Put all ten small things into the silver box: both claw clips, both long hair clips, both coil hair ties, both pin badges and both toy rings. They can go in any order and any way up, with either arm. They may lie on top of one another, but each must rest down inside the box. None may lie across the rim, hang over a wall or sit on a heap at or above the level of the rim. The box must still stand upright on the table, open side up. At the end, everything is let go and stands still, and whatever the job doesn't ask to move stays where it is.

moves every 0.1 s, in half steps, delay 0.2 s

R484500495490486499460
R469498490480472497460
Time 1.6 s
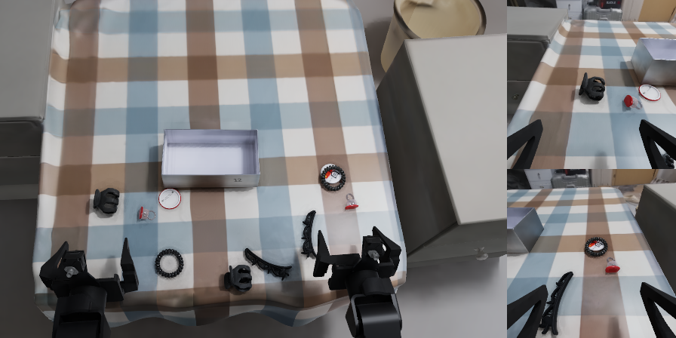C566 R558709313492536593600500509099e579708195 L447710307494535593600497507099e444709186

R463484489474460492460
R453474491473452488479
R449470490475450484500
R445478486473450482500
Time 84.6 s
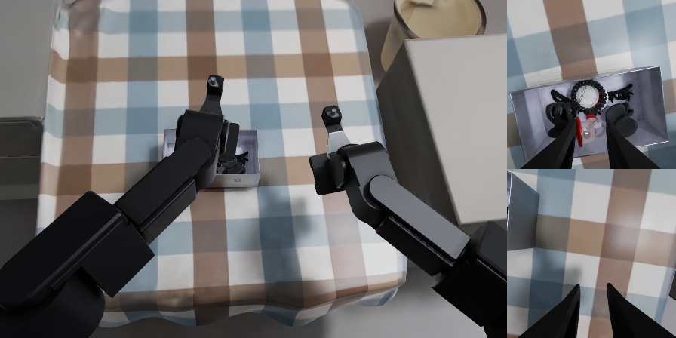C566 R549702337493595530597500524028e608648271 L497707354505594533599500485030e447648278

L492536499496494500490
L498520494496496500490
L512506495
L514502497
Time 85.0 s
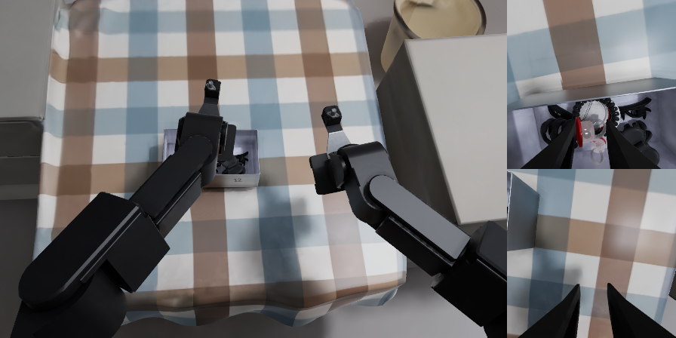C566 R549702337493595530597500524028e608648271 L494714356502595532599501489030e452649278

L514502497498500498514
L512502497498500498510
L508502499498500500509
hold
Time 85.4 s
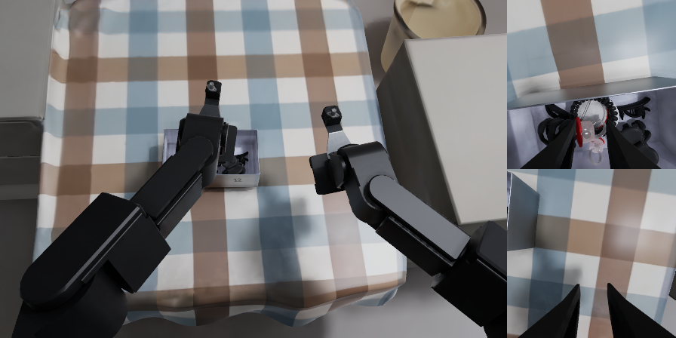C566 R549702337493595530597500524028e608648271 L496714355503595531599500488038e452649278

hold
hold
hold
hold
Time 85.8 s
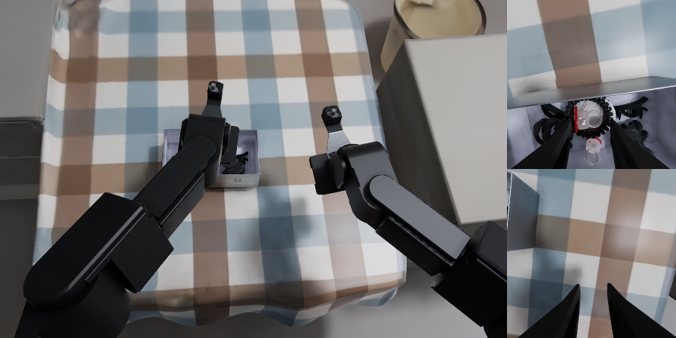C566 R549702337493595530597500524028e608648271 L495714355503595531599500489039e452649278

L500466500
L500436498
L484418493506504498500
L459416489508504499500
L418450464506502500500
L401476447506502500500
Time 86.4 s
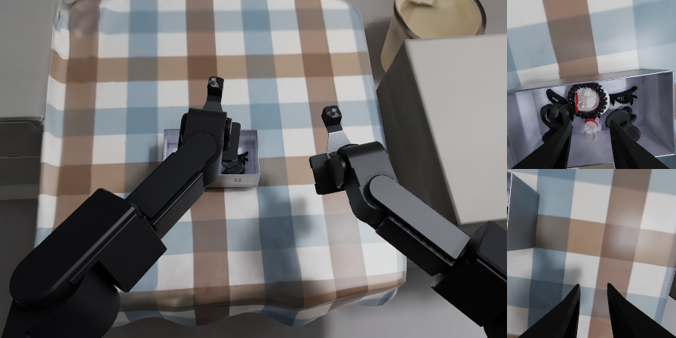C566 R549702337493595530597500524028e608648271 L493705352504596528600499490039e444647277

L398488433506506500500
L401506421502506500500
L418502432
L430494445
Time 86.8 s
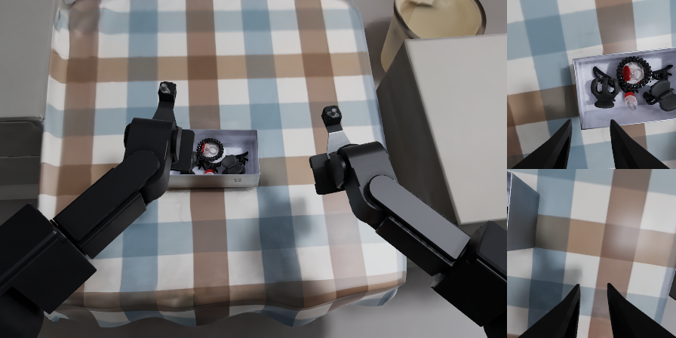C566 R549702337493595530597500524028e608648271 L472702341503595530600500491039e423648270

L453490461
L466496468
L485498481
L495498490
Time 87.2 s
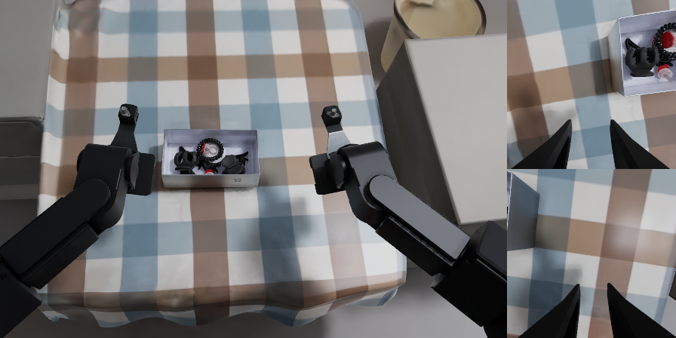C566 R549702337493595530597500524028e608648271 L460701333503595531599500490039e410649262

L500498496
L498498496e494494500
L496500496
L496498498
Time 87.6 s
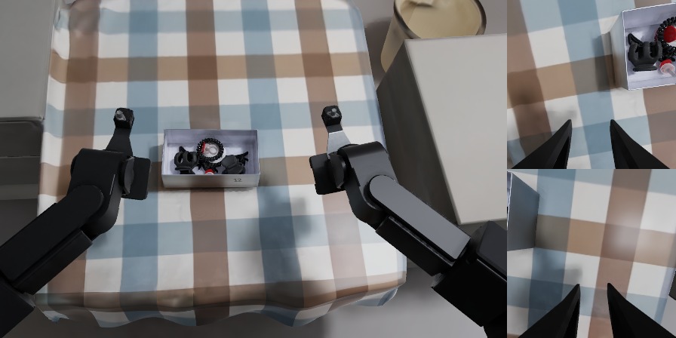C566 R549702337493595530597500524028e608648271 L460701333504595532599499489039e408649261

L498496502
hold
hold
hold
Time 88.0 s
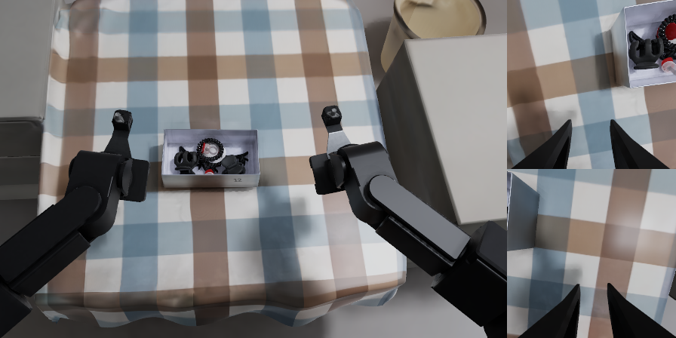C566 R549702337493595530597500524028e608648271 L460702332504595531599499489039e407649261

L500496502
L500496502
L500496502
L500496502
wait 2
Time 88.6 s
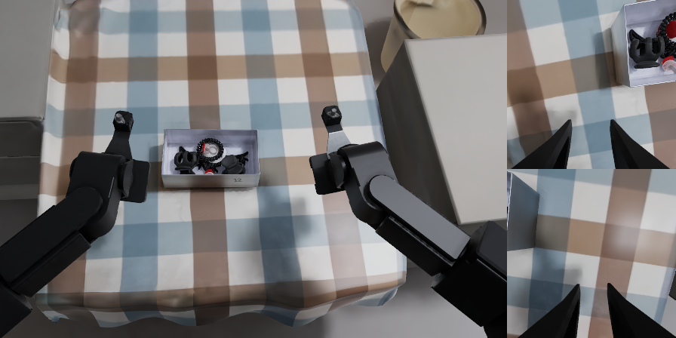C566 R549702337493595530597500524028e608648271 L460702332504595531599500489039e407649261

hold
hold
hold
hold
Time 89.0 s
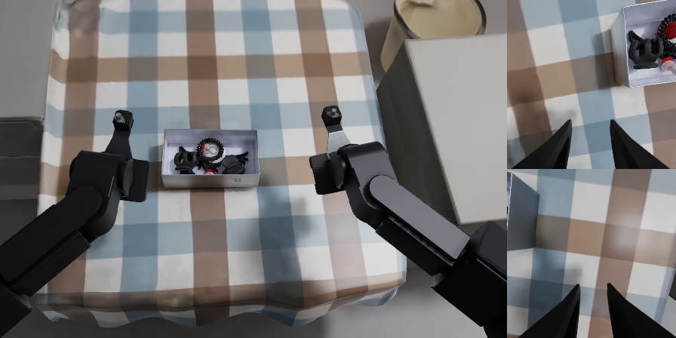C566 R549702337493595530597500524028e608648271 L460702332504595531599500489039e407648261

hold
hold
hold
hold
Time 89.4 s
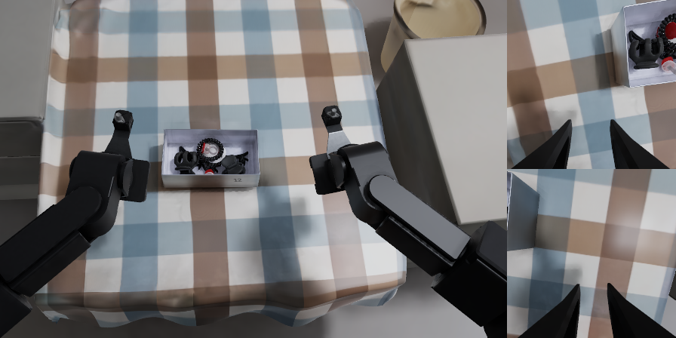C566 R549702337493595530597500524028e608648271 L460702332504595531599500489039e407648261

done
